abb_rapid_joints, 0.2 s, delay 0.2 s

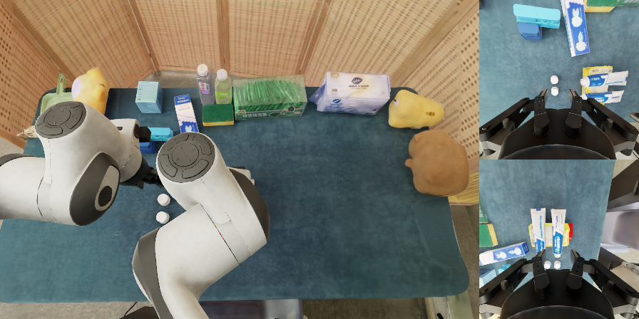R joints 46 -5 -7 -138 0 134 79, 375 54 211, 1 1 -100, -100 -10 -1, 55. L joints -26 -11 24 -149 0 140 -54, 427 216 175, 0 -8 -100, 10 -99 8, 47. Camera 263 -20 831, 35 2 -93, 8 -100 1
T_ROB_R: MoveAbsJ [46.2,-4.8,-7.4,-137.9,-0.5,133.7,78.8], vmax, fine, tool0;
T_ROB_R: g_MoveTo 54.7;
T_ROB_L: MoveAbsJ [-26.3,-10.5,24.0,-149.4,-0.2,140.0,-53.6], vmax, fine, tool0;
T_ROB_L: g_MoveTo 46.9;

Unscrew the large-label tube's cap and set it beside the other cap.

T_ROB_R: MoveAbsJ [46.3,-3.5,-7.2,-136.6,-0.6,133.2,79.9], vmax, fine, tool0;
T_ROB_R: g_MoveTo 54.8;
T_ROB_L: MoveAbsJ [-25.5,-10.6,23.7,-149.4,1.9,140.3,-55.0], vmax, fine, tool0;
T_ROB_L: g_MoveTo 47.1;
